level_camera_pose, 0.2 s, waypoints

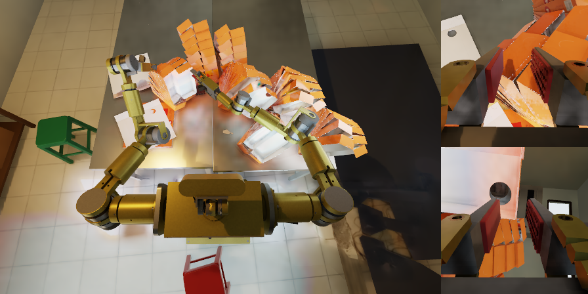R -147 891 739, -67 12 74, -12 -99 5, 28. L -389 890 787, 13 74 66, 99 -4 -14, 28. Camera 1218, 0 95 32, 100 0 0
R463723435433512574488401505028 L403722447513574566599496486028

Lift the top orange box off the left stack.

R458722441432512573486401504028 L403725446513575565599496485028
